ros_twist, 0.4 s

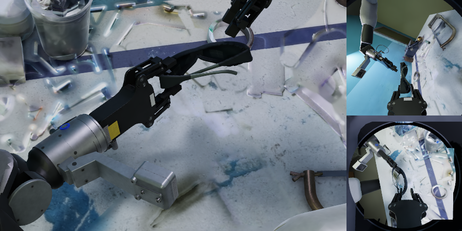R 447 -52 228, -23 42 -88, 90 -26 -36, 29. L 405 46 170, 52 -85 -6, -36 -15 -92, 36. Camera 23 211 754, 47 -23 -85, -24 -96 12

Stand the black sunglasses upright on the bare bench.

right_twist: {linear: {x: -0.009, y: 0.027, z: -0.056}, angular: {x: -0.09, y: -0.01, z: -0.01}}
right_gripper: {position: 0.029}
left_twist: {linear: {x: 0.000, y: 0.001, z: 0.000}, angular: {x: 0.00, y: 0.00, z: 0.00}}
left_gripper: {position: 0.000}
